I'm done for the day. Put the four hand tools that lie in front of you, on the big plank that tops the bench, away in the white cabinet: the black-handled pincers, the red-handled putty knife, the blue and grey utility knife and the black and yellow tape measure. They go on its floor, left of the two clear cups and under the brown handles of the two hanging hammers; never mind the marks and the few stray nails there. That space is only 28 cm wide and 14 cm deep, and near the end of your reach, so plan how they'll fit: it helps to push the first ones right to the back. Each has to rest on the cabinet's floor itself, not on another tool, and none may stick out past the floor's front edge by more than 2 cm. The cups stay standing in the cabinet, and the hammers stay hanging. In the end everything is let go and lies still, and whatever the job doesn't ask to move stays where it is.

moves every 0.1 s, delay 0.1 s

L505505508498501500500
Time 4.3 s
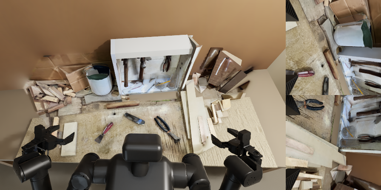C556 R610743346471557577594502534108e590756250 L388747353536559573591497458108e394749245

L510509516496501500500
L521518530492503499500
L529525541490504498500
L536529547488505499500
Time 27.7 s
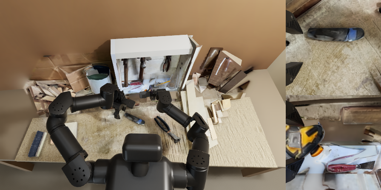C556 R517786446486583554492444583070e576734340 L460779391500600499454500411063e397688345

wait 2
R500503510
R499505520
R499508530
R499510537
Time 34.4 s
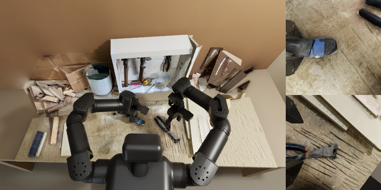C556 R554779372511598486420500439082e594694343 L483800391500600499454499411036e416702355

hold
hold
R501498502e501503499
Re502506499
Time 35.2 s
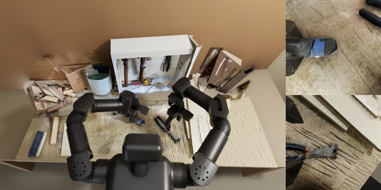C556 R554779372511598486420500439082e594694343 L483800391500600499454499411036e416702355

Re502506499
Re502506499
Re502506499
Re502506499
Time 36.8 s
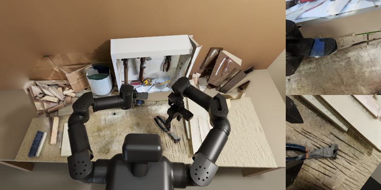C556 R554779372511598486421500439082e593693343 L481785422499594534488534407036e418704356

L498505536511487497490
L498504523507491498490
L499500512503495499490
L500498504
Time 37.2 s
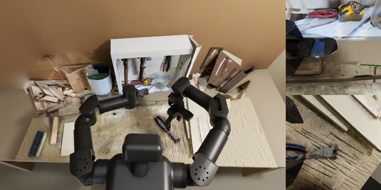C556 R554779372511598486421500439082e593693343 L480789438495587549508549413036e425713356

L500498501
L500497501
L500497501
L500498501
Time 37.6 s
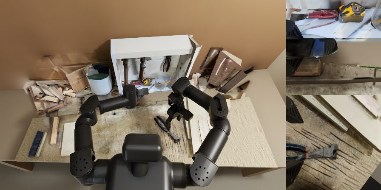C556 R554779372511598486421500439082e593693343 L480789438494587549509549413036e426714356

hold
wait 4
L499502509
L498505517
L495508527
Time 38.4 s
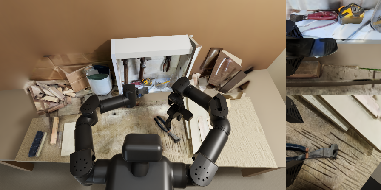C556 R554779372511598486421500439082e593693343 L481789440495587549509549413036e427713356

L493510532
L492511532
L491512529
L493513521
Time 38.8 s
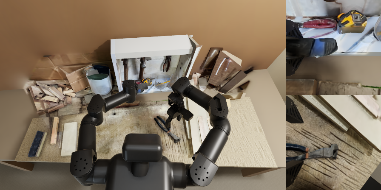C556 R554779372511598486421500439082e593693343 L480791453496587549509549414036e435714357

L493514516
L496513510
L496511506
L497506503503500501514
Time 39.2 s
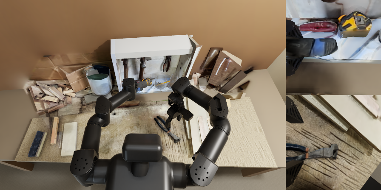C556 R554779372511598486421500439082e593693343 L478796459495587549510549414036e443716356

L498502502507500501505
L500499502511500501514
L503499501513501502509
L503500509515502502496
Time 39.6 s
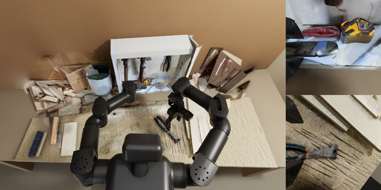C556 R554779372511598486421500439082e593693343 L477795462493580560510561421045e439719356

L502500519517502502494e498522493
L498500520514501502489e504521493
L498505515510500501493
L499503512507500500495
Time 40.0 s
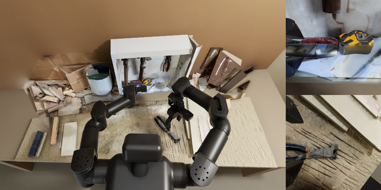C556 R554779372511598486421500439082e593693343 L477793469492564576506577436040e437725354

L499503509505500500500
L499502505
L499503500
L500502499
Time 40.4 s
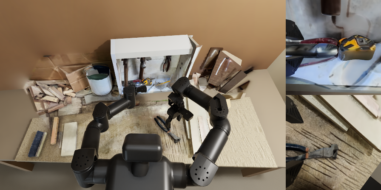C556 R554779372511598486421500439082e593693343 L477793472492559580506581441036e440727353

hold
hold
hold
hold
hold
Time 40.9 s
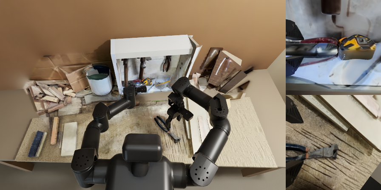C556 R554779372511598486421500439082e593693343 L477794472492559580506581441036e440727353

hold
hold
R493504500 L501498494
R485508501 L501496488
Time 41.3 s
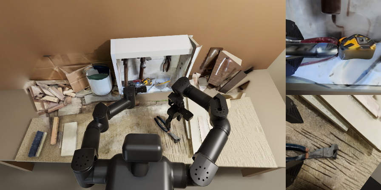C556 R554779372511598486421500439082e592694344 L476794472492559580506581441036e438728353

R473517502 L504492478
R466523503500501500500 L506489470
R476531499 L510483457
R490535496 L511479448
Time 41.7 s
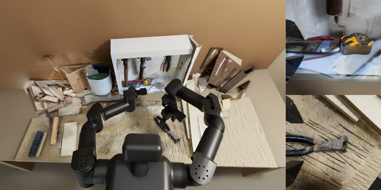C556 R545785373511598487420501440082e587697347 L476791464491559580506581441036e431728353

R498530494 L505477442
R499523494 L496477440498503498500
R500517496 L476482447496503497500
R500514497e501503499 L463484454496504497500e443493478
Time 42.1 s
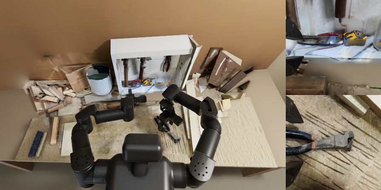C556 R544797372511598487420501440082e586705347 L474782440493561579506579440036e414727349

R499508498500501501460e501495500 L452485460496503497500
R501502500501500500460 L451488460495503497500
R501499500500500500460 L450488462494503497500
R500500500500500500460 L450487463494503496500
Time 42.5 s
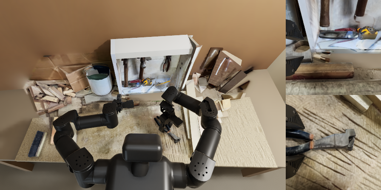C556 R544800371510599487420500440060e586706347 L454777424498566575507575434036e389722336

R500500500500500500460 L450486464496503496500
R500500500500500500460e499491502 L449487463496503497500
R500500500e498490502 L455491466495502498500
L460490473496501498500
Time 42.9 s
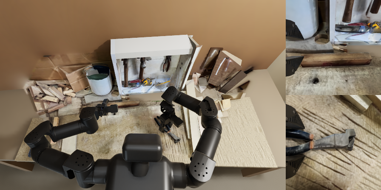C556 R544800372510599486420500441060e586704347 L433772409505571570507570429036e370712314

L474493481497502498500
L480495487
L492499493
Re498492501 L497500497
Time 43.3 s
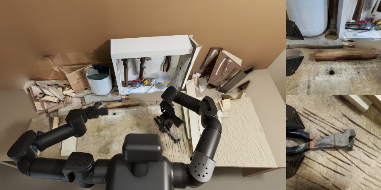C556 R544800372511599486420500440060e586703347 L423769402507573568507567426036e364705300

Re498493501
hold
hold
hold
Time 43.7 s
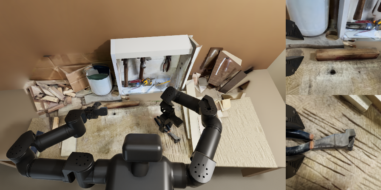C556 R544800372511599487420501440060e585702347 L423769402507573567507567426036e363705299

hold
hold
R500489500
R500479500
R496460506501504501490
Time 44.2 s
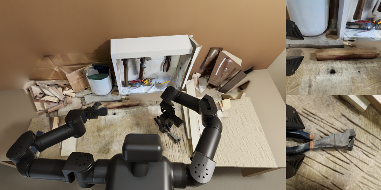C556 R543798371510598486420500440060e586699347 L423769402507574567507567426036e363705299

R494447511502508502490
R484453527504520506490
R476467538506531509490
R474480542506536510490
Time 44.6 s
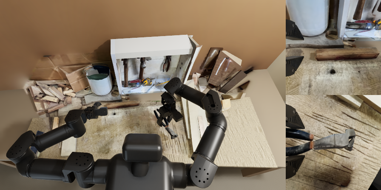C556 R537781377501599487409495458060e588688346 L423769402507574567507567426036e363705299

R473484540506536511490
R472489538505535511490
R471491538505534511490e517510491
R469494537505534511490e514515493
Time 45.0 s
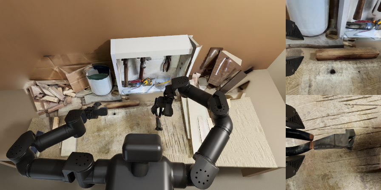C556 R526775394483598501402483508060e593687343 L423769402507574567507567426036e363705299

R467497535505534512490
R468502534505532512490
R469504533505532512490
R469509533504532511490
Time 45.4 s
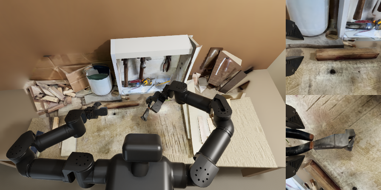C556 R514775411472594520421466551060e595692342 L423769402507574567507567426036e363705299

R467511532504531511490e481528512
R466514534505532511490e472535514
R465516534505533512490
R467516529504529511490
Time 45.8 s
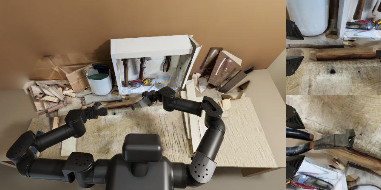C556 R503780426473587541460451577060e587702346 L423769402507574567507567426036e363705299

R472513527503525509490
R481509520502518507490
R485505514502512505490e475521502
R494501508501507503490
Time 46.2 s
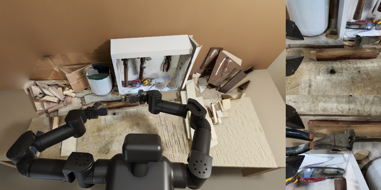C556 R494786435479583552491445583060e573713350 L423769402507574567507567426036e363705299

R497499504
R500497503
R501497503
R501496503
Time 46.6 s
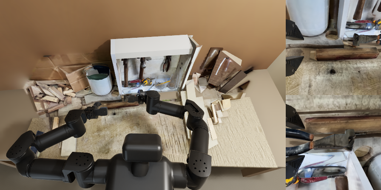C556 R493786436479582553495445583060e570715350 L423769402507574567507567426036e363705299

R500497503
R500498503
R500498502
hold
hold
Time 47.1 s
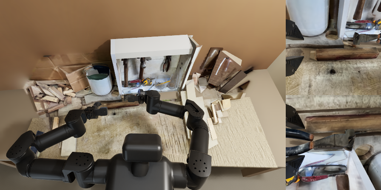C556 R493786437479582553495445583060e570715350 L423769402507574567507567426036e363705299

hold
R499502509
R498504518501500500490
R499509528502500499490
R499512533
R500514533501501499490
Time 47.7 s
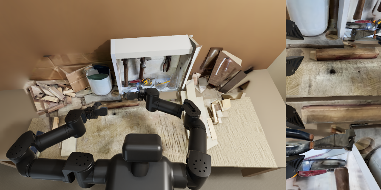C556 R492787446478581555495443582060e565716351 L423769402507574567507567426036e363705299

R500514531
R500515522
R501515516500500499490e478510497
R502514510e484510497
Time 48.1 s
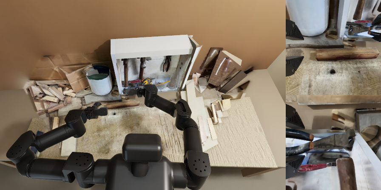C556 R491791457479580557495441581060e554718351 L423769402507574567507567426036e363705299

R501514506
R500507503502501501514
R501502502505501501500
R500500501508500501511
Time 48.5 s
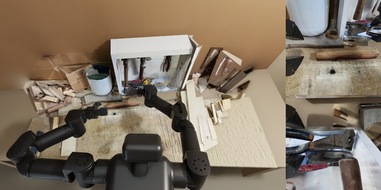C556 R491794460479578559496439579064e550720350 L423769402507574567507567426036e363705299

R500501501510500500500
R499504493505497501477
R498504487499495502477
R501504491497495501469
